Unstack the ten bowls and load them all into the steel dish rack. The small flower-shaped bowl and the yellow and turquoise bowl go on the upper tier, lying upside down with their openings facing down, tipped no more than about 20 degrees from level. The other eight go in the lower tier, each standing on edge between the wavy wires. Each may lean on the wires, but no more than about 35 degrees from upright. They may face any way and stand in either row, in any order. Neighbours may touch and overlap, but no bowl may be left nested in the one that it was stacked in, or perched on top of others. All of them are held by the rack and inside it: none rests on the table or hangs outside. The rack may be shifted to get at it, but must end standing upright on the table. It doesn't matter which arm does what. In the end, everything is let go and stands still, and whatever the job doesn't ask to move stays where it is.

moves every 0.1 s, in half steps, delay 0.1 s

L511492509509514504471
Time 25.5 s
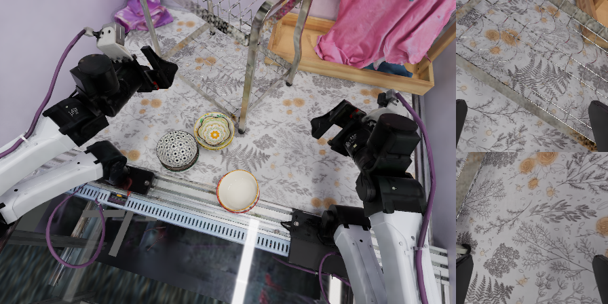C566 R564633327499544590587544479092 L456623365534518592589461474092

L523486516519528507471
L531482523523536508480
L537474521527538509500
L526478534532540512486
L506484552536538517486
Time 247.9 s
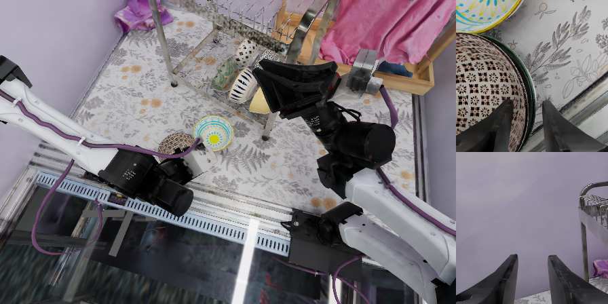C566 R515577323435442549551514585025 L473658309546567559552534421023

hold
L499498502
L499496504
L499496502
L499496502
L498496501502500499476
L498496501502500499476
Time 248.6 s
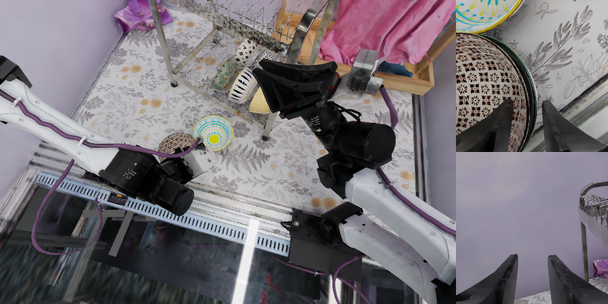C566 R515577323435442549551514585025 L473658309545567559552534422019

L498496501502500499485
L500496500
L500496500
L501496502
L499496502
L499496502
L501496502
L501496502
L497492503502498501498
L493486506503498503498
L489474507504498505498
L489462507504500505498
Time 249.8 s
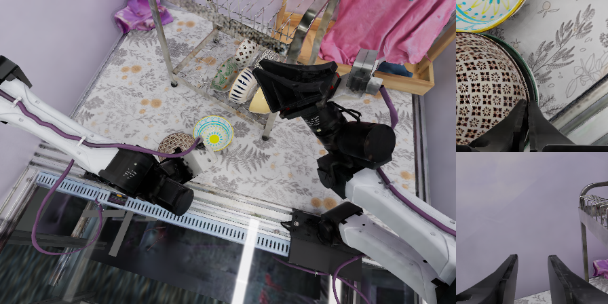C566 R515577323435442549551514585025 L472658310544567560552535422002

L502440499499500498498
L517422493495502491498
L520434490495502491498
L515456494498502494498
L506482500
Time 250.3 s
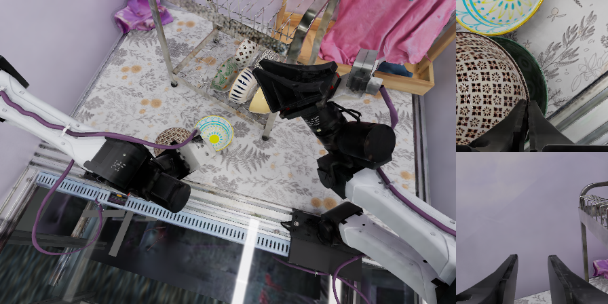C566 R515577323435442549551514585025 L473649309545567559552534422002

L502490501
L508490500
L510490497
L510490497
L510490497
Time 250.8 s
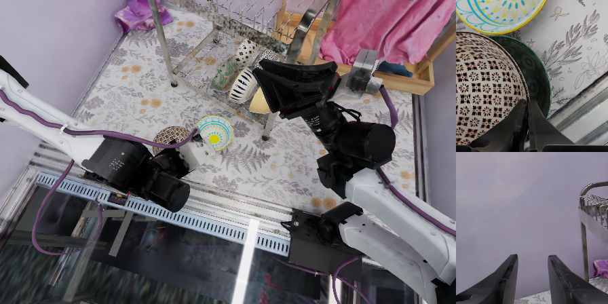C566 R515577323435442549551514585025 L472648309544567560552535422002

L506494500
L504496501
hold
hold
hold
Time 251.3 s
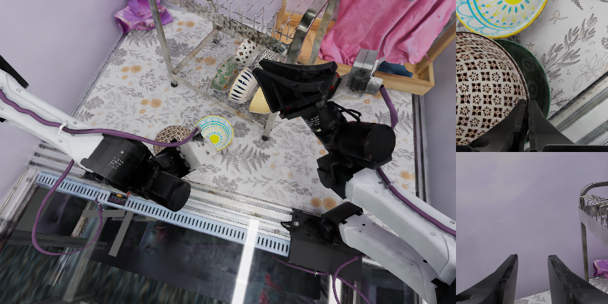C566 R515577323435442549551514585025 L473647309545567559551535422002

L499478511496502501498
L494454522493504506498
L487432545485504500498
L481422559478506496498
L473436568475504490498
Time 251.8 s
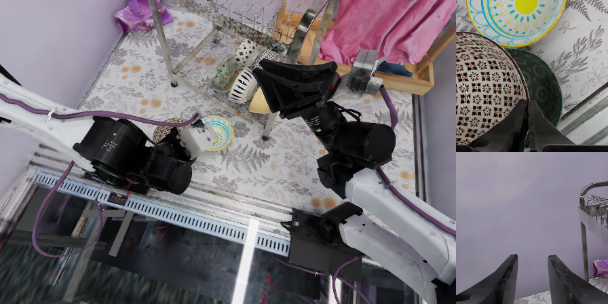C566 R515577323435442549551514585025 L473640314545568558554531422002

L473452568475504490498
L484474542479508493498
L492480538480510489498
L498476540481508482498
L507472533482508480498
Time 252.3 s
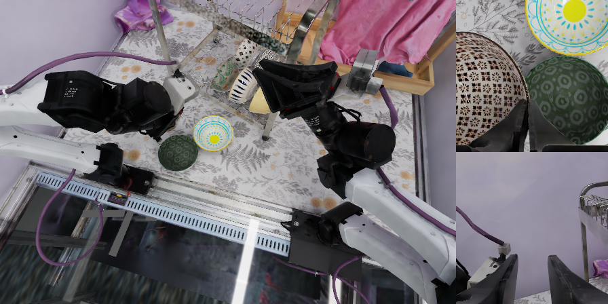C566 R515577323435442549551514585025 L465632330542573554562519424002

L508468543485506475498
L512466544488510472498
L520470534490510472498
L514466544493508469498
L517460547494512464498
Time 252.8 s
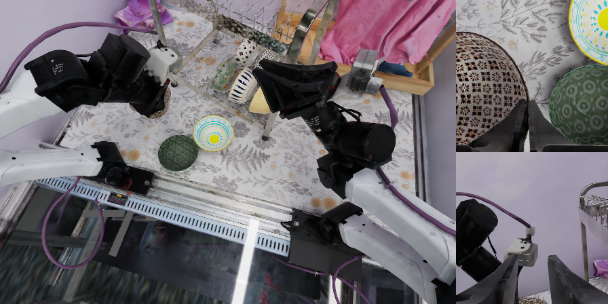C566 R515577323435442549551514585025 L458631341540576551572509431002

L521458546497510466498
L511456557501508465498
L515456556503512464498
L514458558502510462498
L503458570505504464498
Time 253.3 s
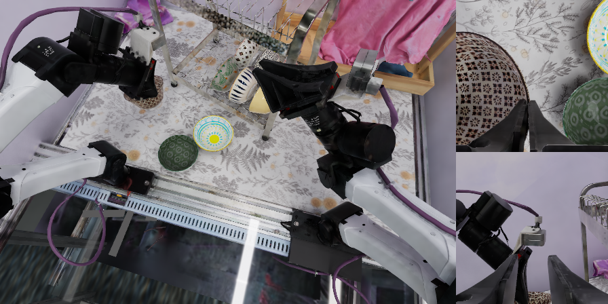C566 R515577323435442549551514585025 L452629351543575550578497437002

L503456570506508463498
L498454575508506462498
L505452563512508468498
L505454565514510467498
L504456567511510466498
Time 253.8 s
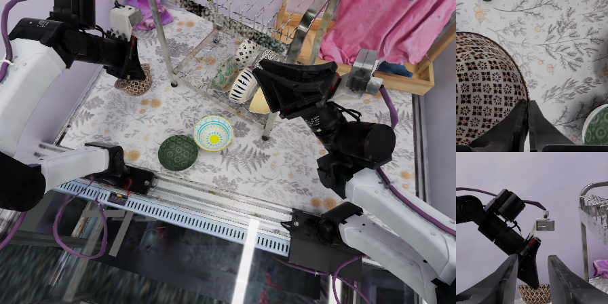C566 R515577323435442549551514585025 L443628364545574550584485448002

L493458581510506462498
L498460569512506468498
L504460567513508465498
L505456571513510463498
L498454585512508459498
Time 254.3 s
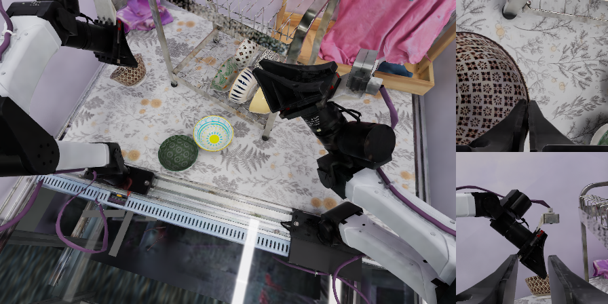C566 R515577323435442549551514585025 L436628375549571551585474455002

L501458572513508465498
L511460572513508463498
L523456575512508459498
L521454592508506452498
L520458573507506459498
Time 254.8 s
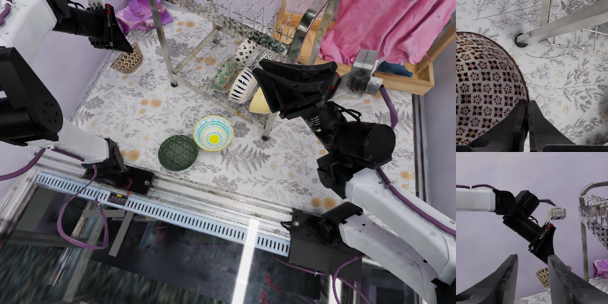C566 R515577323435442549551514585025 L431627388555566551583463459002

L532458572504506455498
L548452570503508451498
L558446582502510448498
L567448587499510442498
L578446582496512439498
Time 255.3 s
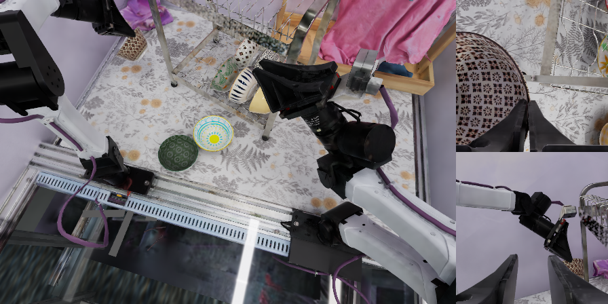C566 R515577323435442549551514585025 L431628404562560551578448465002

L578444559497514445498
L594436549497518443498
L604430540494520439498
L593432529496520447498
L604434517491522444498
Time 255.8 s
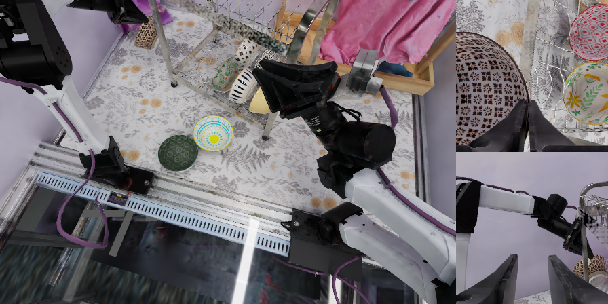C566 R515577323435442549551514585025 L440627418573549548565430471002

L607434506487524444498
L591436500493522450498
L601436491490528449498
L605436484488530449498
L589442478490530455498
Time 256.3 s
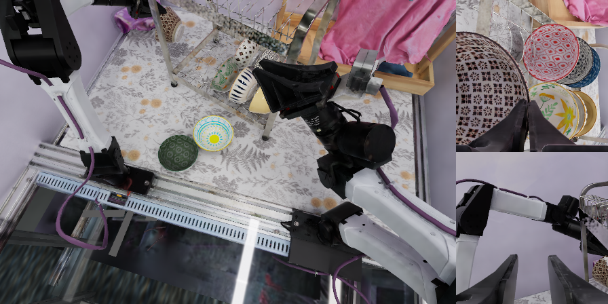C566 R515577323435442549551514585025 L454624423583537542549416476002

L592454471486532456498
L590466467482532457498
L588474474481532460498
L589484476479532460498
L587498484480532464498
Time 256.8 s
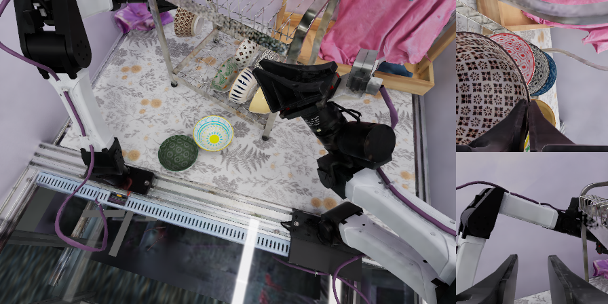C566 R515577323435442549551514585025 L468621425591524534531407481002

L582504490483530467498
L560496484489528474498
L554492485494524479498
L546480487501520481498
L545474492506518484498
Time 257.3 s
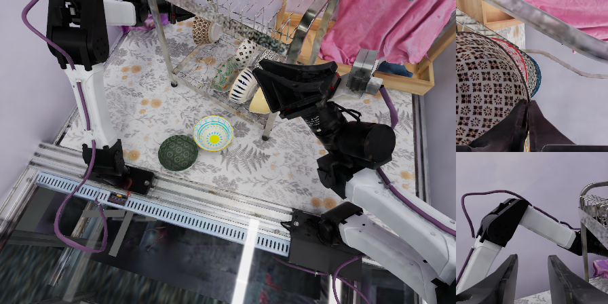C566 R515577323435442549551514585025 L479630428595516527519402493002

L540476487506516486498
L538482486503516489498
L535484482504514491498
L531484483504514491498
L530484481504514491498
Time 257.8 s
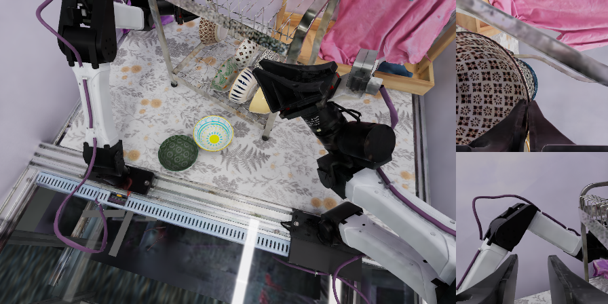C566 R515577323435442549551514585025 L484632430596512526515401493002

L530484481504514491498
L528484482504514493498
L528482482504514493498
L526480481504514493498
L523476479504514493498
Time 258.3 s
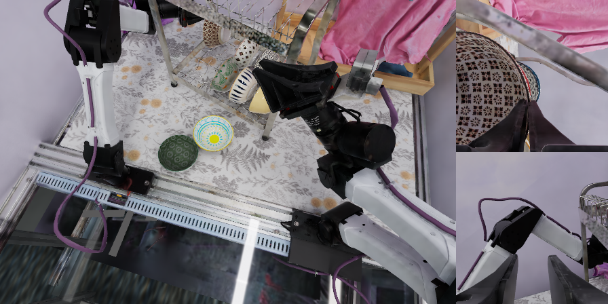C566 R515577323435442549551514585025 L486635431596512526514401494002

L519474478506514492498
L517472479507514494498
L517470479507514494498
L516472477507514494498
L515474477505514495498
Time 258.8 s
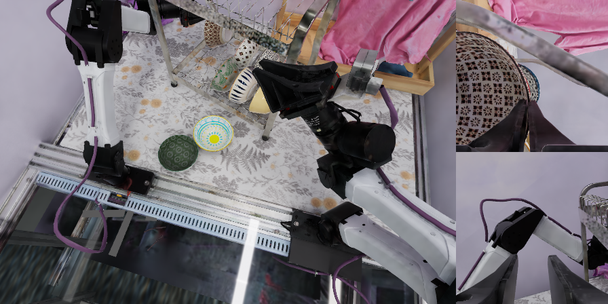C566 R515577323435442549551514585025 L487634431596511525513401494002

L511480478503512495498
L505486486503508497498
L498492494
L496496499
L497498503
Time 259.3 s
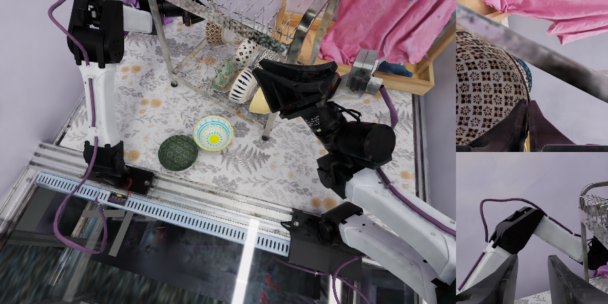C566 R515577323435442549551514585025 L489632428598508519510401491002

L497500503
L497500503
L497500503
L497500503
L497500503
hold
L499508498501502502498
L500516492502508501498
L502516491502508501498
L498522494502506501498
L497528497
L496532499
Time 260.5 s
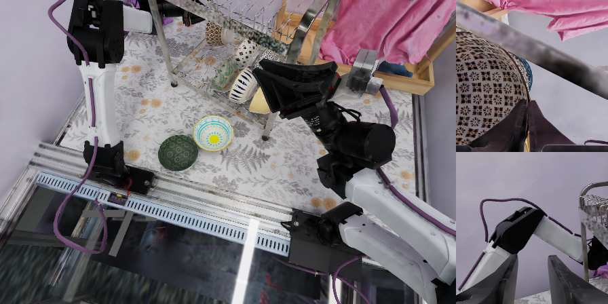C566 R515577323435442549551514585025 L489632427598507518509401490002

L496538501498502501498
L496542501
L494544502
L494538500
L494532500
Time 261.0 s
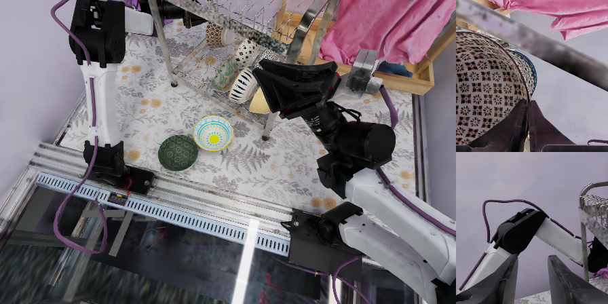C566 R515577323435442549551514585025 L489634428598507517509401489002

L493526498
L493526498
L493526498
L495526497
L495526497
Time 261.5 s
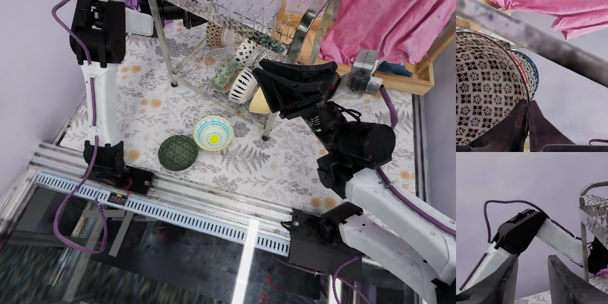C566 R515577323435442549551514585025 L489635428598507517509401489002

L497522497
L499514496
L499506496
hold
hold
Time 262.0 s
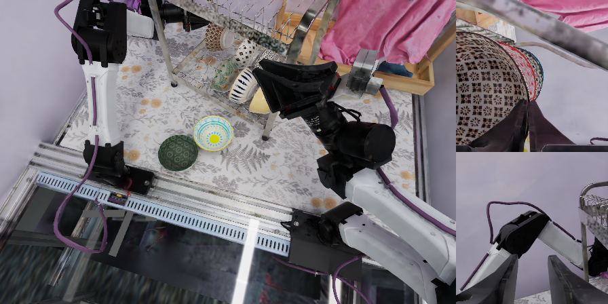C566 R515577323435442549551514585025 L489637428598508517509401490002

hold
L497506503
L493510506501500502498
L493514506501500504498
L496518507502500508498
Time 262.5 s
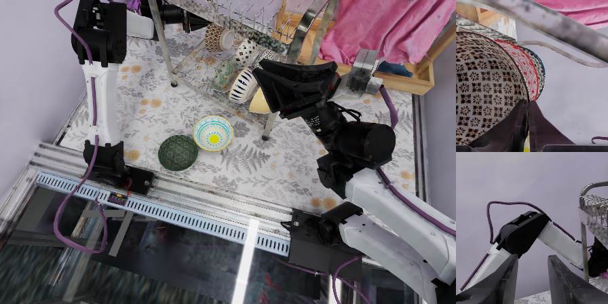C566 R515577323435442549551514585025 L488638428598508516510401490002

L500510506502500508498
L504502505502500508498
L505496505
L505496503
L504494501
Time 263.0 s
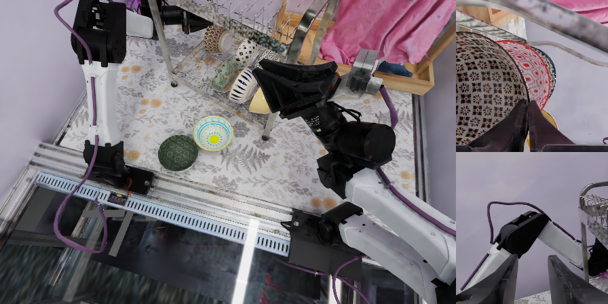C566 R515577323435442549551514585025 L487641428598510517513402486002

L504492501
L504492501497502503522
L504492499496502501522
L502492499498500501519
L501488502
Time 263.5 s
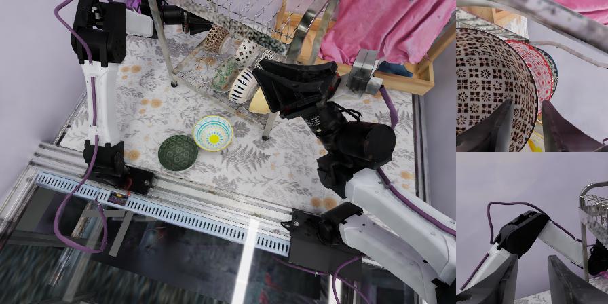C566 R515577323435442549551514585025 L487641428598512517514402489022

L501488502
L501486502
L501486502
L493488504504502499500
L485488506502502499500
L482488509
L480494510
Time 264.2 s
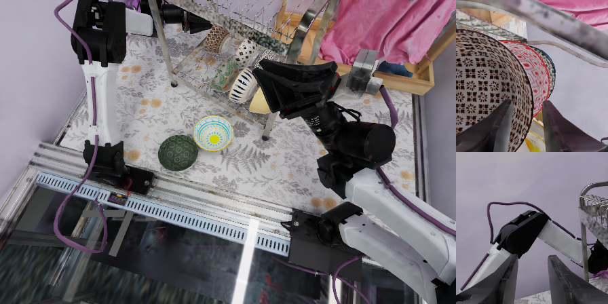C566 R515577323435442549551514585025 L487640429598512516514402488023

L478498510
L480502512
L482506509498500501500
L484508509
L485514506
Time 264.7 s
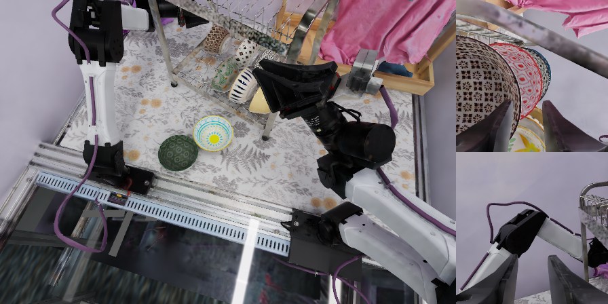C566 R515577323435442549551514585025 L484637431598511516513402486023

L489516505
L492518502
L496520501
L496522501
L496522501
